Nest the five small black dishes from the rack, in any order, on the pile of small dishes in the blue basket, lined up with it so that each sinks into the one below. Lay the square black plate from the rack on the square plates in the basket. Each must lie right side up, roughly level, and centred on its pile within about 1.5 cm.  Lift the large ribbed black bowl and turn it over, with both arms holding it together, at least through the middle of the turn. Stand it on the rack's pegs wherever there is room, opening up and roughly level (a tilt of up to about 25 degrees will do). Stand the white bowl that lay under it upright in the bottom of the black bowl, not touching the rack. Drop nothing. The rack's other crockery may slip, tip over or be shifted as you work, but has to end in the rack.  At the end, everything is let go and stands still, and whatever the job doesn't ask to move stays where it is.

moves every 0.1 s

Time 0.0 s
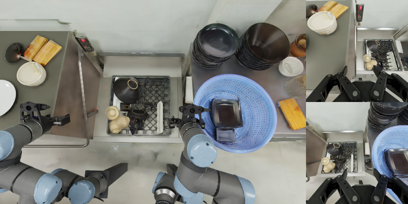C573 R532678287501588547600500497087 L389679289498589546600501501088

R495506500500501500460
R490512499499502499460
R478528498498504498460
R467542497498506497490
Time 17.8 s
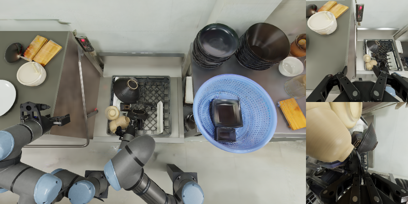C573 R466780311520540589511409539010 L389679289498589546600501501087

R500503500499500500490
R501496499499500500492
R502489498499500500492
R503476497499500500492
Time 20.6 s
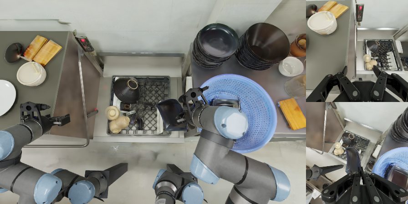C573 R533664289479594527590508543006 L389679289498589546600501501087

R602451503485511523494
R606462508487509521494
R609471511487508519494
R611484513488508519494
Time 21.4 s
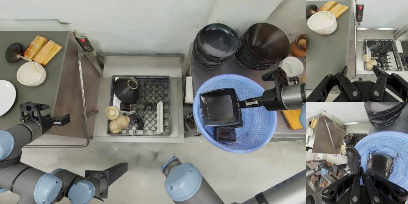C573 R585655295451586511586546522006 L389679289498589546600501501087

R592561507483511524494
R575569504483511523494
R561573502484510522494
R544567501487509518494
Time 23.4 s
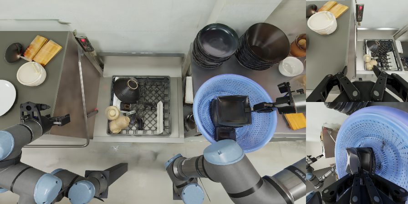C573 R611685297427568502568573499006 L389679289498589546600501501087

R505530501506497507494
R503529501504498506494
R502521501503498503494
R501514500
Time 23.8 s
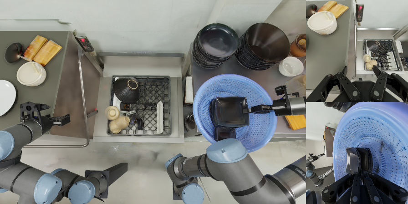C573 R612692297423564504564577503006 L389679289498589546600501501087

R499506500501499501514
R497500500500500501513
R497498500500500500513
R498498500500500500513
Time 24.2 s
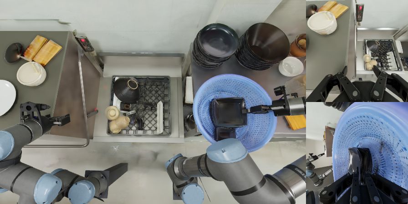C573 R612693297423563504564577504017 L389679289498589546600501501087

R498498500500500500505
R498498500
R499498500
R499499500
hold
R505493499
R510486499
R514466499
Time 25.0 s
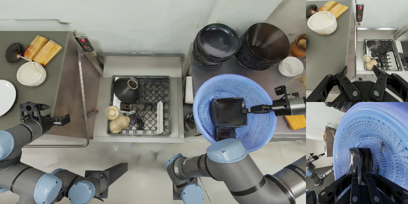C573 R612691297423563504564577504019 L389679289498589546600501501087

R517449499
R500432499500500497500
R482420500500499494500
R454425498500499489500
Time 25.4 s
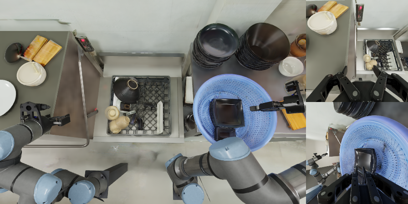C573 R613677297424565504565576504019 L389679289498589546600501501087

R432432496500499486500
R412450492500499484500
R401466488500499483500
R394483485501499483500
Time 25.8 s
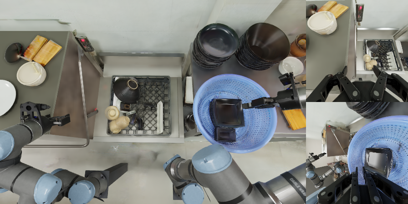C573 R594663295433574503574567505019 L389679289498589546600501501087

R390494483501499483500
R389503482501499483500
R388509481501499483500
R389518482500499483500
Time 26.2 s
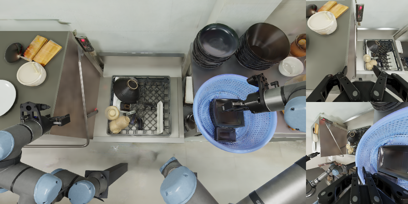C573 R570662292443582503582557506019 L389679289498589546600501501087

R390525482500499482500
R394536485500499482500
R397545487501499481500
R403556491501499481500
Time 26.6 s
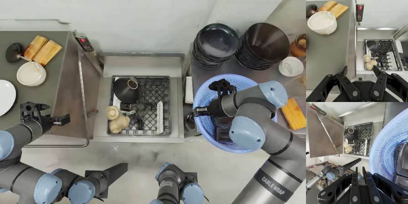C573 R540670287457590502590543507019 L389679289498589546600501501087

R408565494501499481500
R415575498501499482500
R421582501501499482500
R428589504501499482500
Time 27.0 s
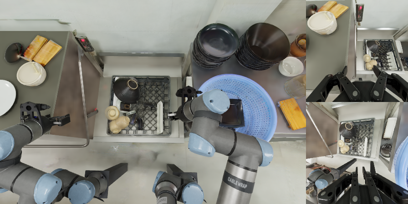C573 R519687286472596502596528508019 L389679289498589546600501501087

R434594506501499482500
R440599509501499483500
R445603510501499483500
R448605511501499483500
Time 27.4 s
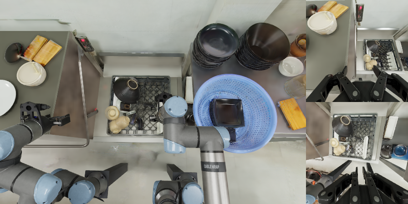C573 R506707288484599502598515509019 L389679289498589546600501501087

R451606512501499483500
R452606512501499483500
R453607512500499484500
R453607512500499484500
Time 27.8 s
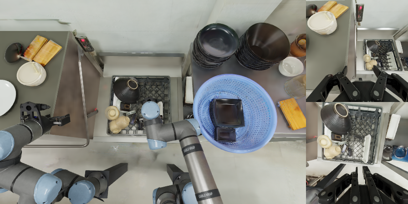C573 R494732291498600503600501510019 L389679289498589546600501501087

R453608512500499484500
R454608512500499483500
R454608512501499483500
R456603511501499484500
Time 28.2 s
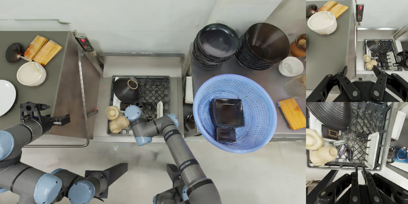C573 R482761294514599503598486511019 L389679289498589546600501501087

R458597512501499485500
R465579510501500488500
R472564508501500490500
R482543506500500493500
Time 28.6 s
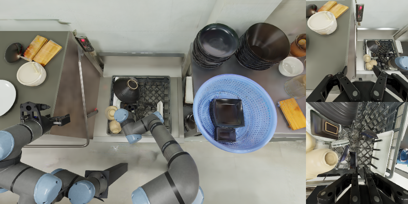C573 R473779297524597503597476511019 L389679289498589546600501501087

R489527504500500496500
R494515503
R497508502
R499504502
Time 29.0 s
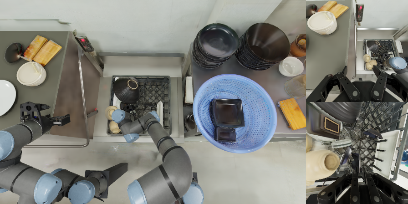C573 R471785297527596503596473511019 L389679289498589546600501501087

R499502501
hold
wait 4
R502506500
R504513501501499501500
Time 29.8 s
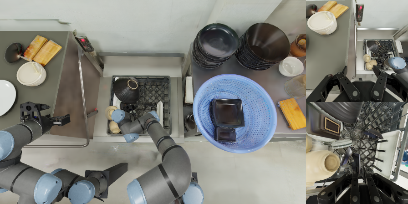C573 R470786298527596504596473511019 L389679289498589546600501501087

R507524501
R511534500501498502500
R511535500
R511534500
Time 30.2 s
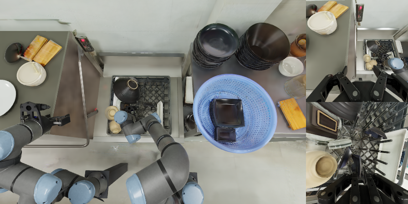C573 R472791298526596505596474512019 L389679289498589546600501501087

R508526500
R506519500
R504513499499500500481
R503509499499500500481
